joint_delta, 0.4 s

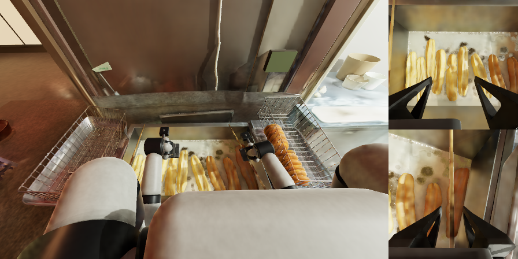R joints 15 19 -6 -114 -2 65 -5, 482 -225 179, 47 -5 -88, 19 -97 15, 44. L joints 21 9 0 -133 2 79 -1, 463 206 250, 50 0 -87, 0 -100 0, 89. Torso joints 720. Base. Camera 63 63 841, 68 0 -73, -1 -100 -2

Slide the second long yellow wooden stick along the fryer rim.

R496494500514497490500492 B500500500
